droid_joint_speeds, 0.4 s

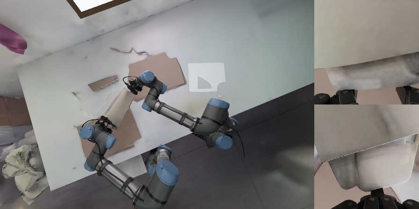R joints -49 -132 -60 -53 104 -75, 698 222 221, 16 46 -88, 84 40 36, 0. L joints -49 -93 -103 -74 91 97, 463 525 231, 0 1 -100, -84 -54 0, 48. Camera 409 122 1238, 8 -3 -100, -37 -93 0

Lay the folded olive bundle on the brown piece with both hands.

[-0.07, 0.00, -0.06, 0.05, 0.03, -0.05, 1.00, -0.10, -0.04, -0.01, 0.05, 0.00, -0.08, 0.45]
